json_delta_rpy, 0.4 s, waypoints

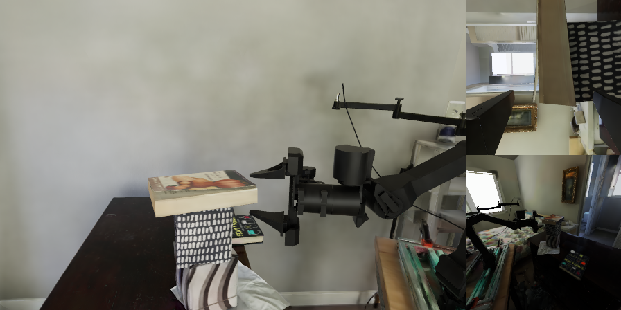R 438 157 280, 98 17 -7, -7 0 -100, 75. Camera 294 674 506, 34 -90 -26, -93 -37 5

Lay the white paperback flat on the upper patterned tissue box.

{"arm": {"position": {"x": -46.2, "y": -8.1, "z": 26.3}, "rotation": {"roll": 0.0, "pitch": 0.0, "yaw": -0.1}, "grip": 0.98}}
